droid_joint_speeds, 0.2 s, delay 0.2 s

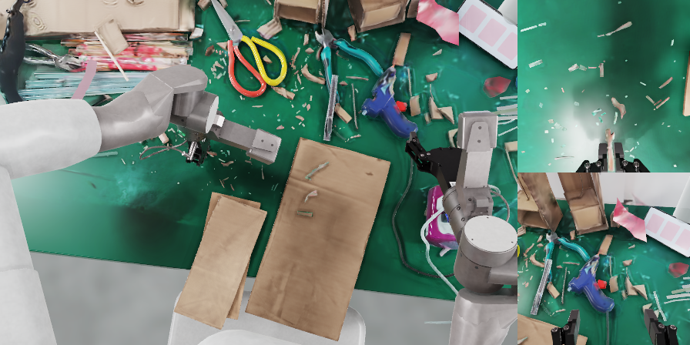R joints -8 13 1 -126 6 61 8, 462 -224 176, 79 14 -59, 17 -99 -1, 70. L joints -87 29 127 -81 -32 32 -44, 436 172 8, 0 0 -100, -99 15 0, 7. Camera 110 18 1125, 26 4 -97, 15 -99 0

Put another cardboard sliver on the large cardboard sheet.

[0.00, 0.00, 0.00, 0.00, 0.00, 0.00, 0.00, 0.00, -0.04, -0.07, -0.15, -0.32, -0.20, 0.49, 0.11, 1.00]
